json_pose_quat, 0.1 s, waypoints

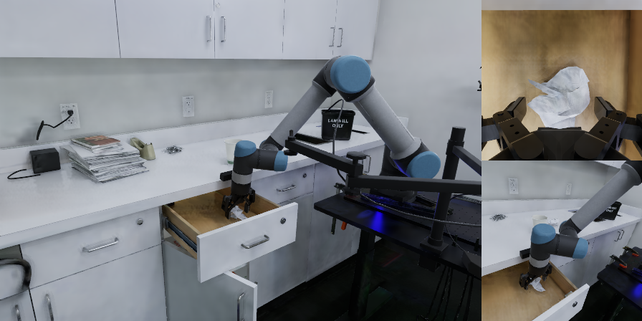R 348 562 -130, 17 -1 -99, -5 -100 0, 84. Camera -559 1314 457, 73 -62 -30, -64 -76 1
{"arm": {"position": [0.348, 0.562, -0.130], "rotation": [0.005, 0.996, -0.026, 0.085], "gripper": 0.084}}

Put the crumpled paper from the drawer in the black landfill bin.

{"arm": {"position": [0.349, 0.562, -0.132], "rotation": [0.003, 0.996, -0.029, 0.085], "gripper": 0.026}}
